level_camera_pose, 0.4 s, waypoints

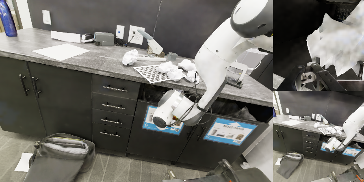R 338 419 737, 48 0 88, -87 11 48, 59. Camera 347, 9 53 84, 99 -17 0
R585605434548500588413511548059

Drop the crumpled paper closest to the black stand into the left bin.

R582611447541499591409508541019
